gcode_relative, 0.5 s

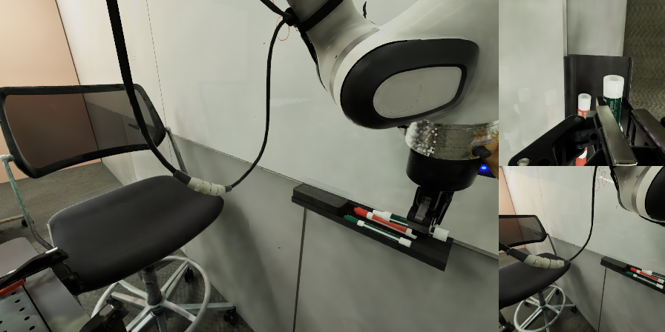R 590 -431 66, 32 -7 -95, -93 18 -32, 18. Camera 169 -375 306, 75 55 -38, 59 -81 -1

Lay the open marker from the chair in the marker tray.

G91 G1 X3.8 Y-6.2 Z-5.2 A0.1 B0.1 C0.1 S0.0
